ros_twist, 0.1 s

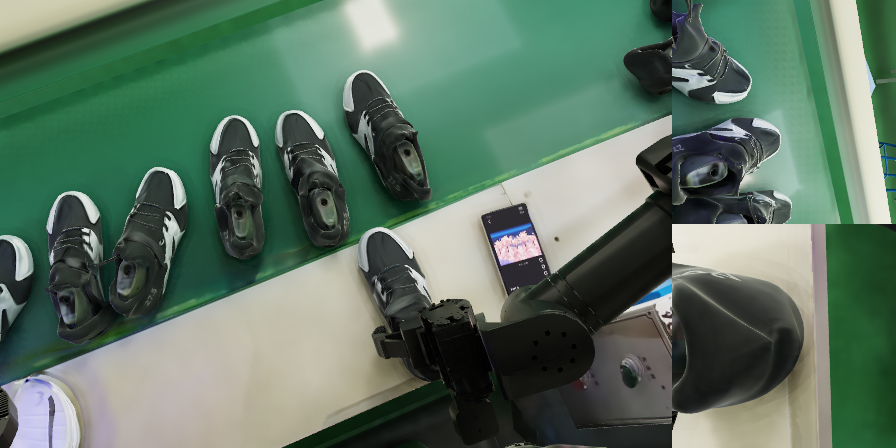R 245 -115 16, 30 -1 -95, 3 100 0, 91. L 373 440 165, 78 -30 -56, -36 -93 0, 94. Camera 207 25 943, 23 -9 -97, -38 -92 0

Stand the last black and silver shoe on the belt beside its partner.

right_twist: {linear: {x: 0.000, y: 0.000, z: 0.000}, angular: {x: 0.00, y: 0.00, z: 0.00}}
right_gripper: {position: 0.048}
left_twist: {linear: {x: 0.000, y: 0.000, z: 0.000}, angular: {x: 0.00, y: 0.00, z: 0.00}}
left_gripper: {position: 0.094}
